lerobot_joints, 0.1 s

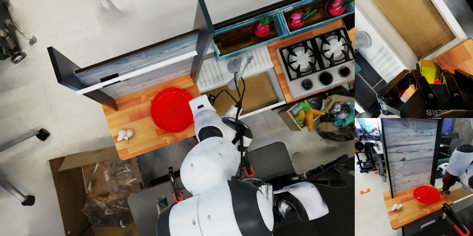R joints 19 63 -28 -119 -40 202 -3, 555 -59 129, 31 -14 -94, -74 58 -33, 39. Camera 494 77 1248, 4 -2 -100, -30 -95 0
{"j1.pos": 18.6, "j2.pos": 62.9, "j3.pos": -27.9, "j4.pos": -118.7, "j5.pos": -39.8, "j6.pos": 201.7, "j7.pos": -3.2, "grip.pos": 44}

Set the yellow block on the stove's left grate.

{"j1.pos": 18.6, "j2.pos": 62.9, "j3.pos": -27.9, "j4.pos": -118.6, "j5.pos": -39.8, "j6.pos": 201.6, "j7.pos": -3.4, "grip.pos": 44}
